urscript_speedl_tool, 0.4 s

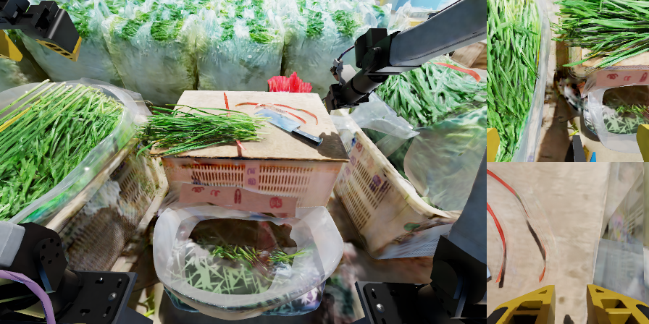R 293 315 592, -9 78 62, 98 -3 17, 18. L -334 98 365, 3 89 45, 100 -2 -5, 93. Camera 404, 0 69 72, 100 0 0

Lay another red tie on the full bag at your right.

speedl(in_tool([0.001, -0.022, 0.021, 0.05, 0.00, -0.04]), a=5) # right
rq_move(205) # right
speedl(in_tool([0.000, 0.000, 0.000, 0.00, 0.00, 0.00]), a=5) # left
rq_move(0) # left
